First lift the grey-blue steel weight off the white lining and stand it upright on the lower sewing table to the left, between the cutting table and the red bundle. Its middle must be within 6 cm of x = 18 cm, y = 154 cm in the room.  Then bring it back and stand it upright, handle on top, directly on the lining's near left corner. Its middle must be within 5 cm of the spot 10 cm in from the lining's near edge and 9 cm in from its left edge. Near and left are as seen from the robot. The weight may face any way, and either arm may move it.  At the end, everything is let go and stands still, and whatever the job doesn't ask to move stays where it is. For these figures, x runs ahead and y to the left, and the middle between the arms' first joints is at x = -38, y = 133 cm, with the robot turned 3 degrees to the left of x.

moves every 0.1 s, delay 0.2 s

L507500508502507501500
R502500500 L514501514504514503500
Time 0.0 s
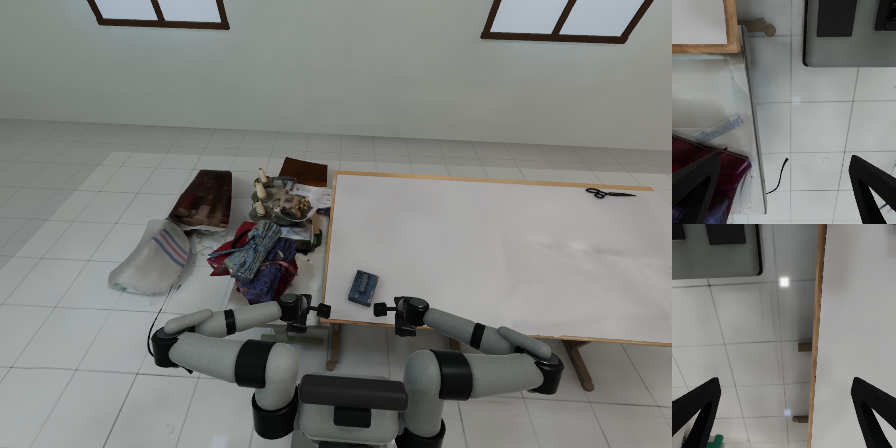C550 R561754343502600499511500599089e608666285 L471754348503600498490498401088e409667302

R502500500 L520500518505519504500
L521500517505519504500
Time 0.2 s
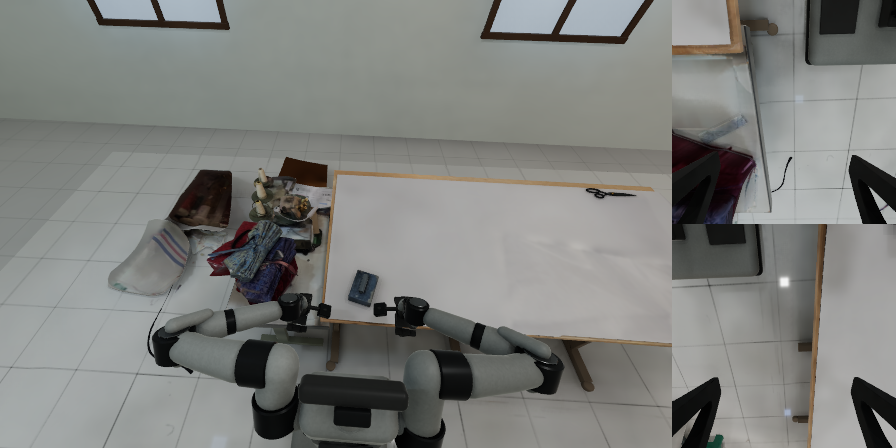C550 R561754343502600499511500599089e608666285 L473754351501600501482502402088e410668304

L519500519505518504494e514493518
L519500517505518504494e515492517
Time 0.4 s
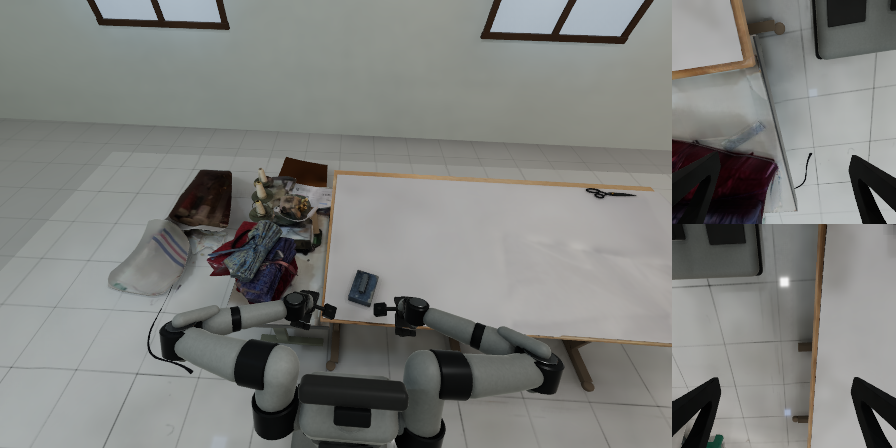C550 R561754343502600499511500599089e608666285 L477754354499600506469505405088e412668307

L520498520506519504493
L521498520507519503500
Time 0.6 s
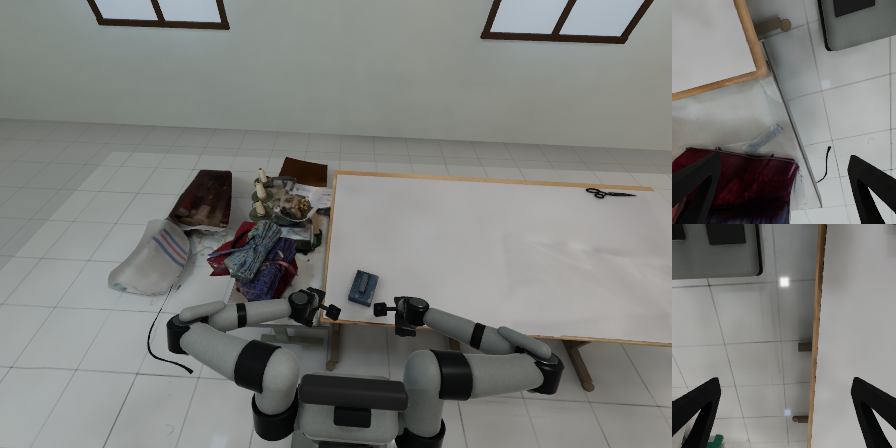C550 R561754343502600499511500599089e608666285 L480755357497600508458506410083e415667310

L519502516505518504500
L519502515504518505500
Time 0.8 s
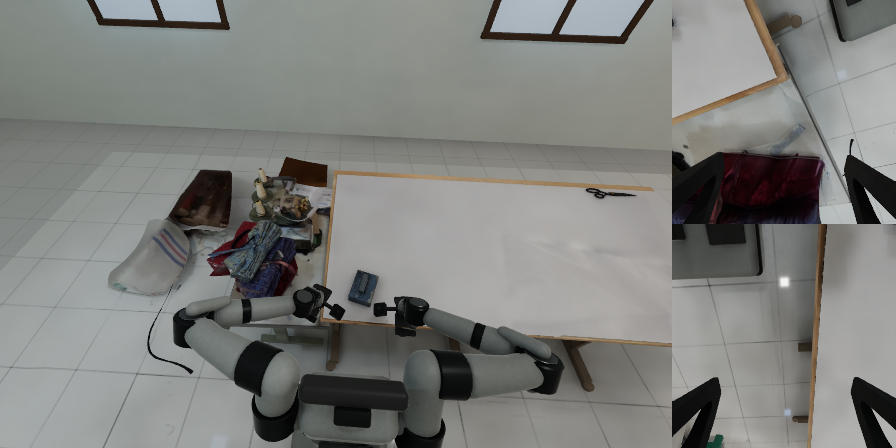C550 R561754343502600499511500599089e608666285 L485754361497599515446511417080e418667313

L520501516505518505495
L520501516505518504495
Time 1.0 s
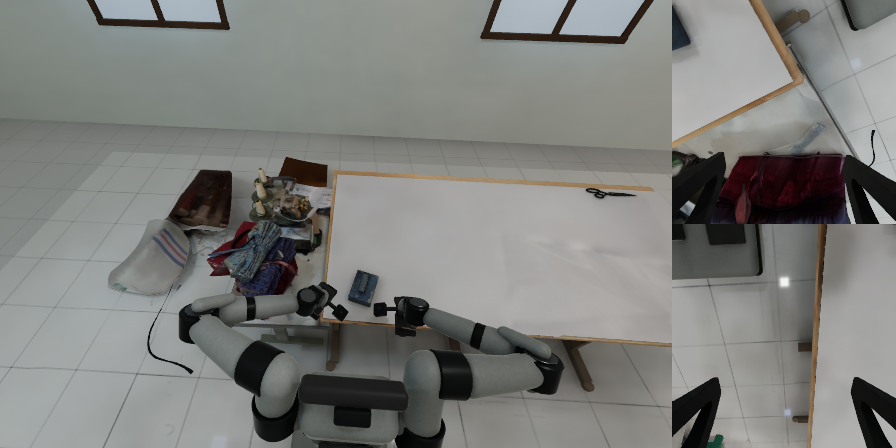C550 R561754343502600499511500599089e608666285 L489754364497598519436512424080e420668316

L520503514505518504495
L519502515505518505500
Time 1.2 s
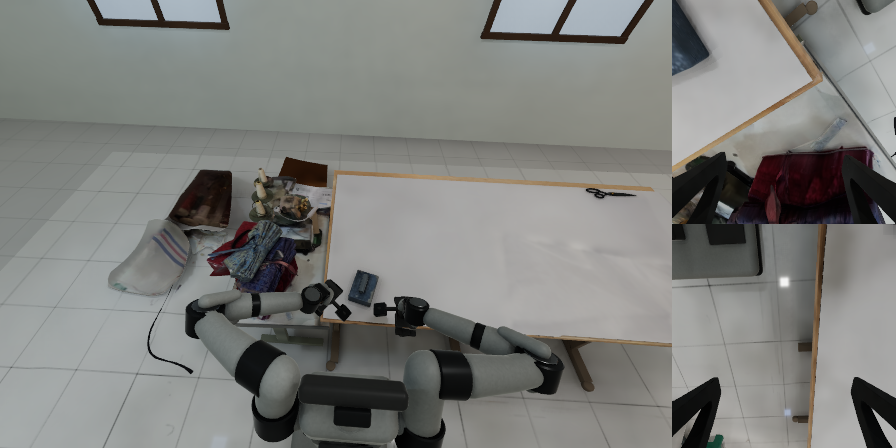C550 R561754343502600499511500599089e608666285 L494754368497597523426514434076e422668318

L521502514505519505500
L521502515506519504500
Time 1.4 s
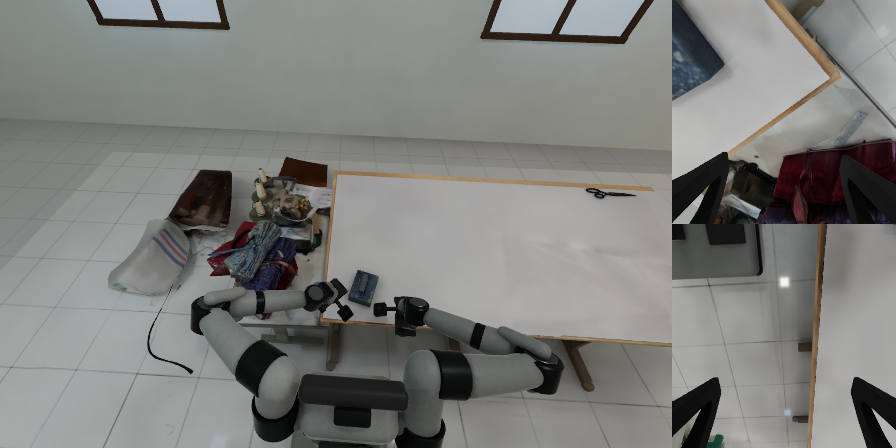C550 R561754343502600499511500599089e608666285 L498755370498596527419514444075e425668320

L521502514506518504495
L522503514506518504495
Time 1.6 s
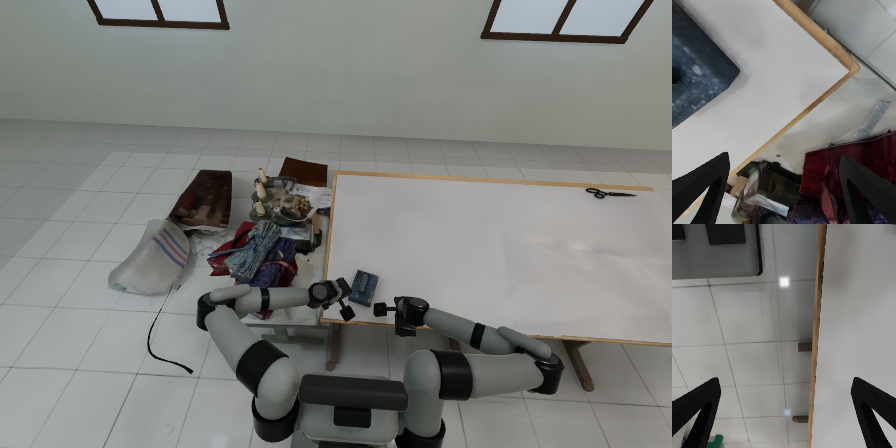C550 R561754343502600499511500599089e608666285 L502755373499595531412514455075e428669323

L523502514506518504494
L523502514505519504500
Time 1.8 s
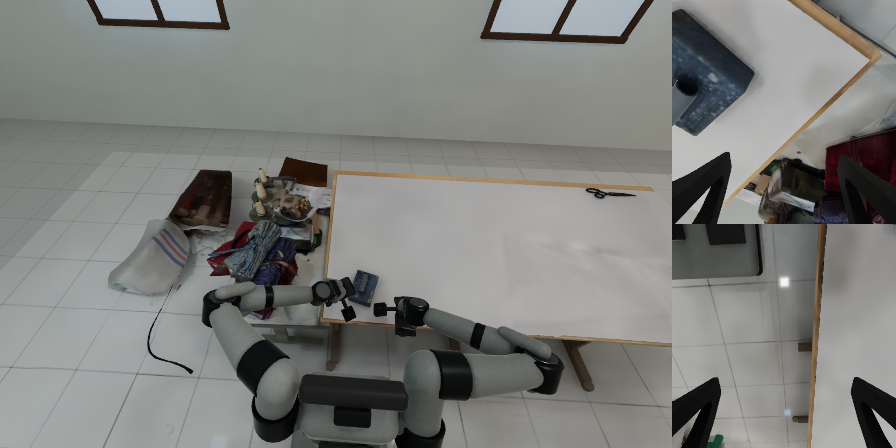C550 R561754343502600499511500599089e608666285 L506755376501593535407513467070e431669325

L523502513505519505500
L523502514506518504500
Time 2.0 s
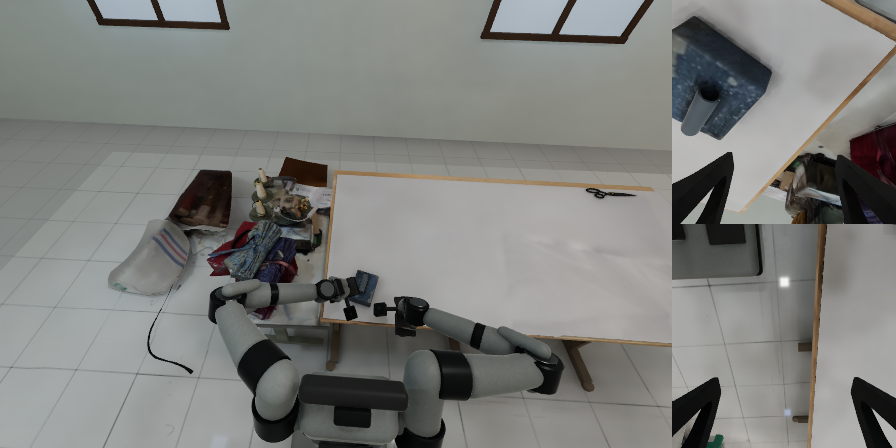C550 R561754343502600499511500599089e608666285 L512756379504592539402511483068e435670327

L525501513506518503495
L524502513506518504495
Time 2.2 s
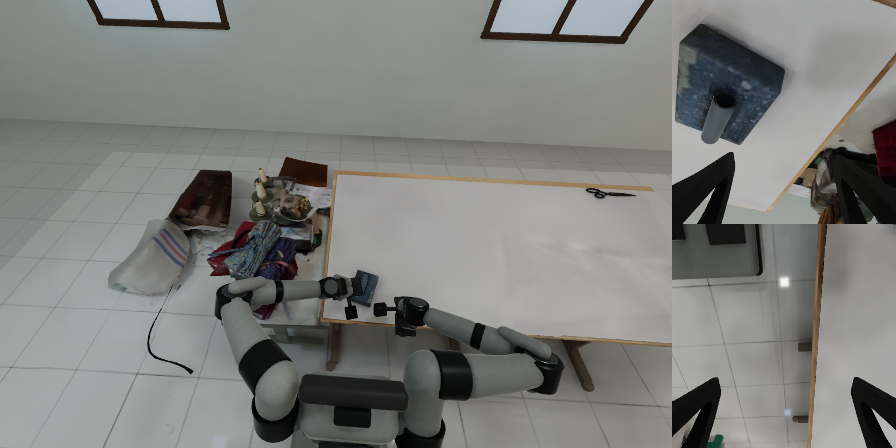C550 R561754343502600499511500599089e608666285 L515756381506591542401510493068e437670329

L522501512506517504495
L520500509505515503500
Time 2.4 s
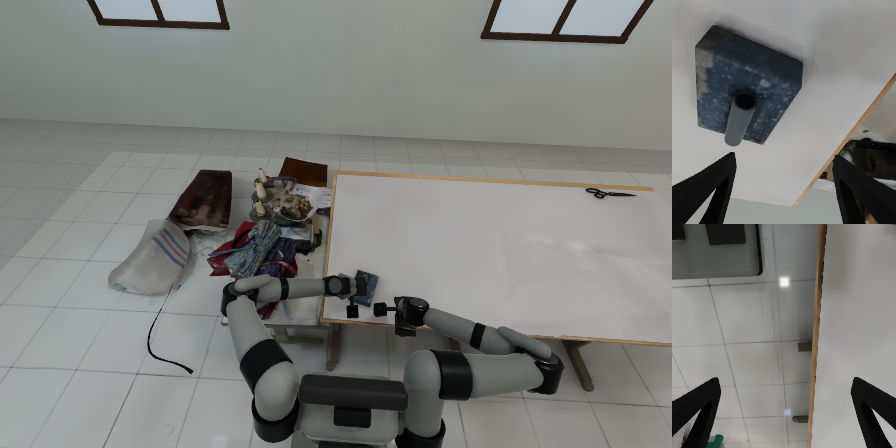C550 R561754343502600499511500599089e608666285 L520757383509589545400507505063e440671330

L516501507504512502500
L508501505502506502500
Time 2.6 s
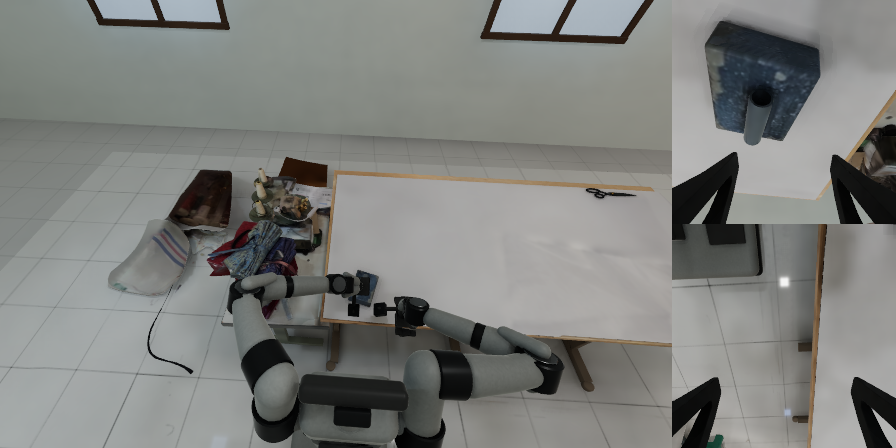C550 R561754343502600499511500599089e608666285 L524757385513588547401505516062e443671332

L506501504501505502500
L506501504502506502500
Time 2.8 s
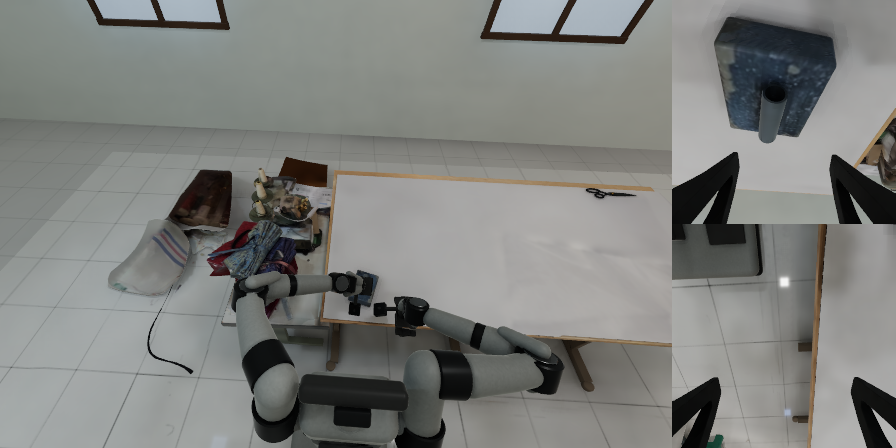C550 R561754343502600499511500599089e608666285 L526757386514587548402505521062e445671333

L507501505502506502500
L506500504502505502500
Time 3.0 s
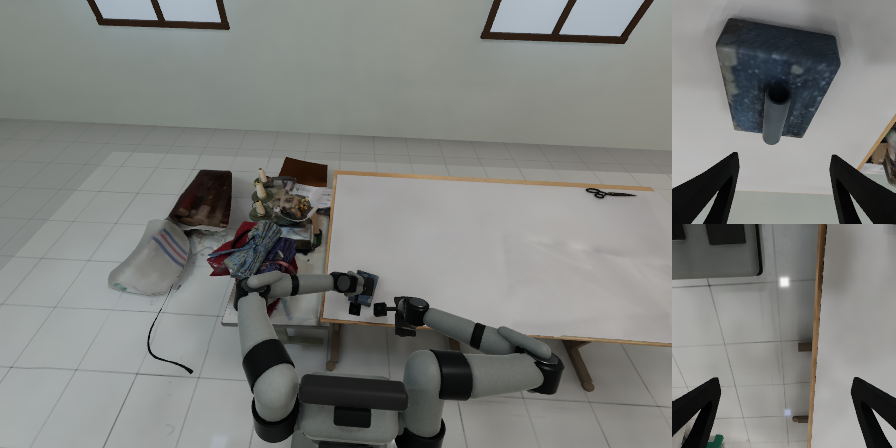C550 R561754343502600499511500599089e608666285 L528757387515586548403503525062e447671333

L505500503501504501500
L504500503501504501500
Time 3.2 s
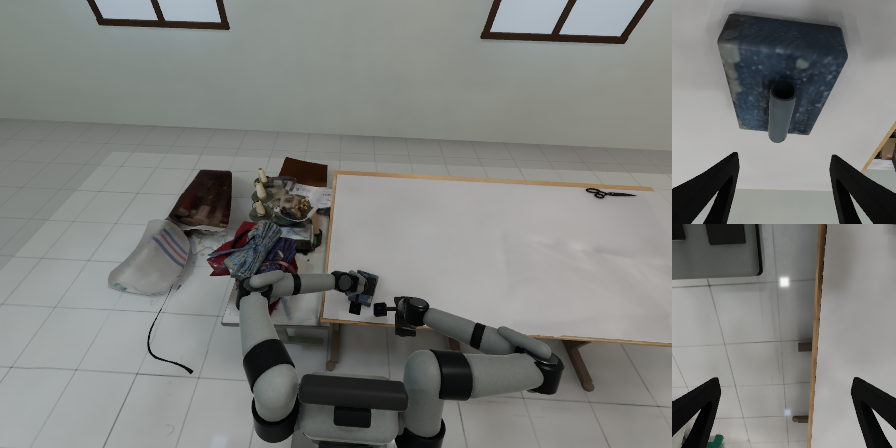C550 R561754343502600499511500599089e608666285 L529757387516586548404502528062e448672333

L504501503501504501500
L504500504502504501500
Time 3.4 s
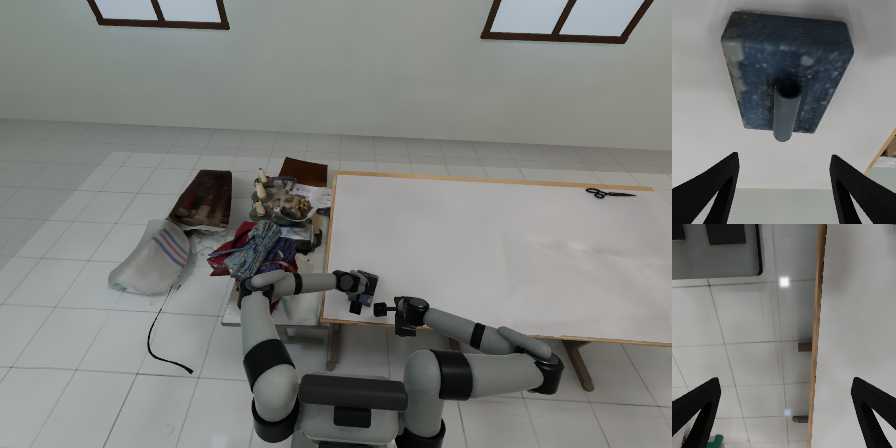C550 R561754343502600499511500599089e608666285 L530757387517586548405502531062e449672334

L503500502501503501500
hold
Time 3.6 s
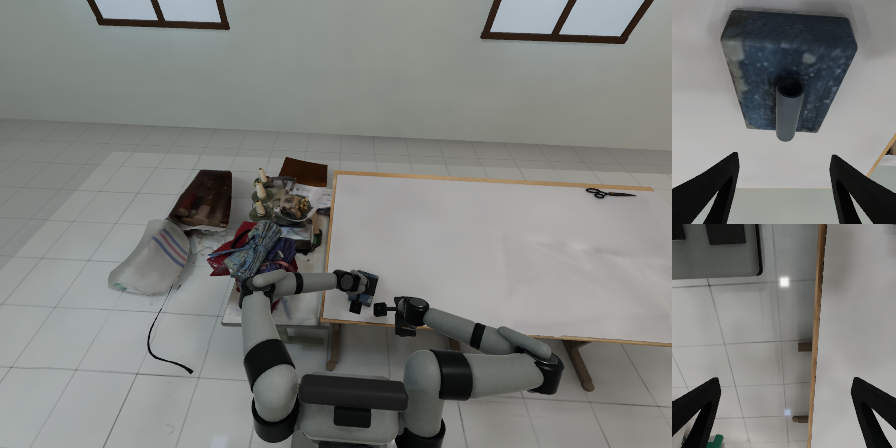C550 R561754343502600499511500599089e608666285 L531757388518585549405501533062e449672334

hold
hold
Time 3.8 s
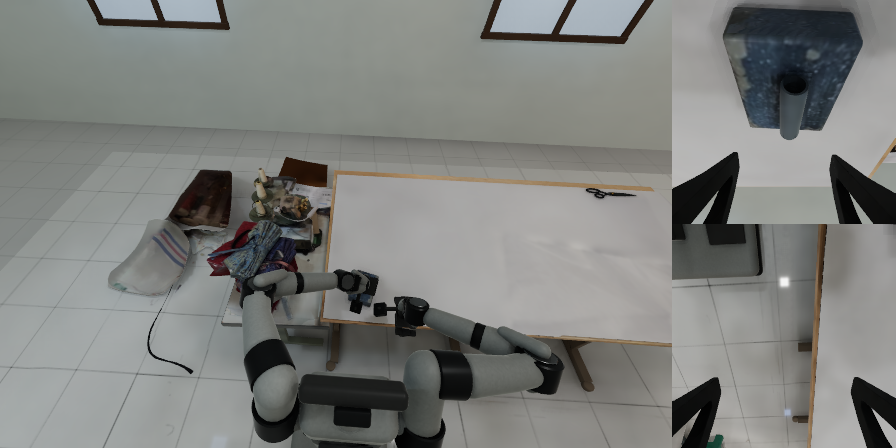C550 R561754343502600499511500599089e608666285 L531757388518585549406501534062e450672334

hold
hold
hold
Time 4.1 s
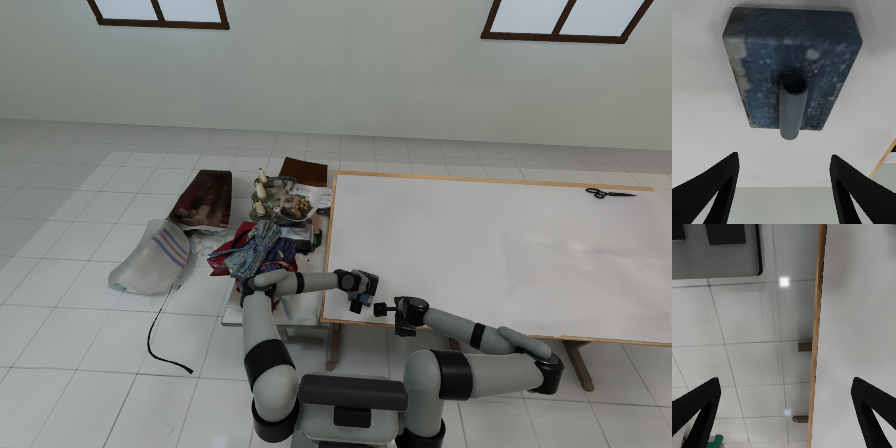C550 R561754343502600499511500599089e608666285 L531757388518585549406501534062e450672334

hold
L500512507
L501524514501501501500
L501533514
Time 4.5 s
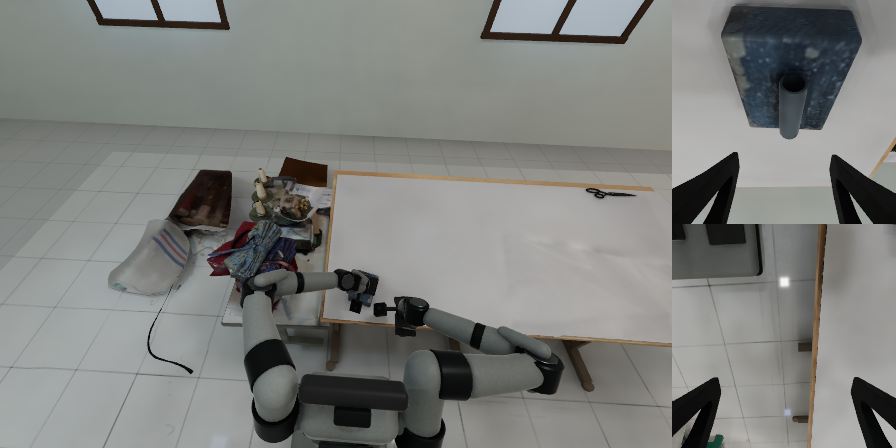C550 R561754343502600499511500599089e608666285 L531759391518585550406500534062e451673335

L504534510
L505527506
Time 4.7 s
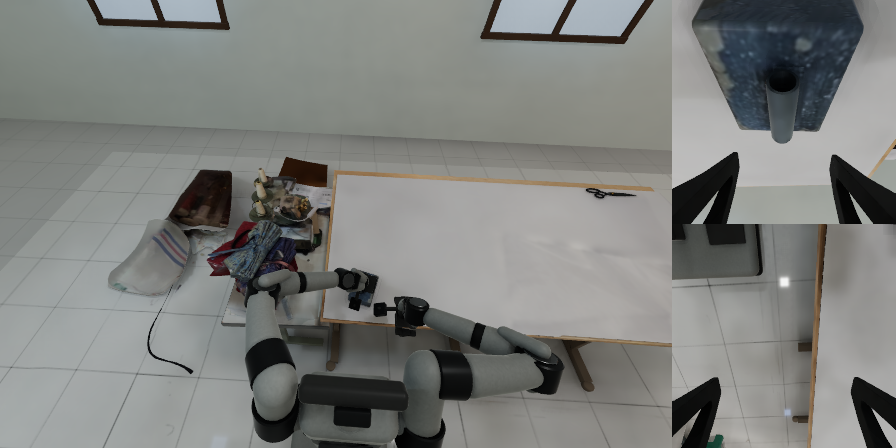C550 R561754343502600499511500599089e608666285 L531764394517584551406499534062e453676335

L504522503
L504514501
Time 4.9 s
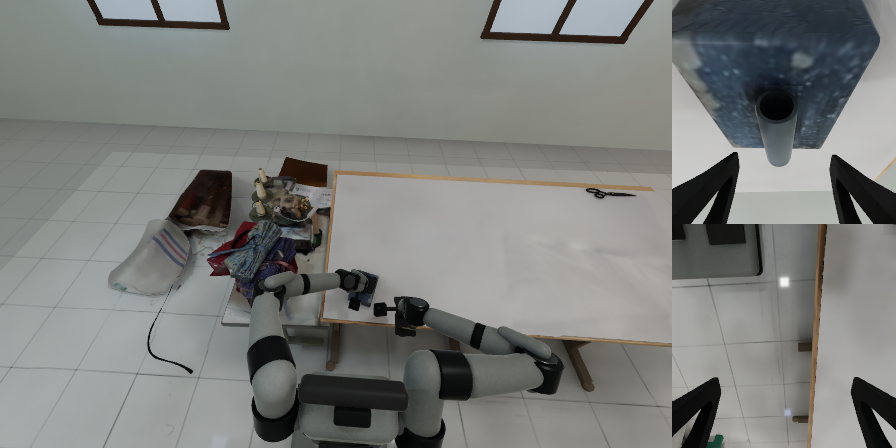C550 R561754343502600499511500599089e608666285 L531770396517585550406498535062e456680336

L503510500
L502505499499500500460
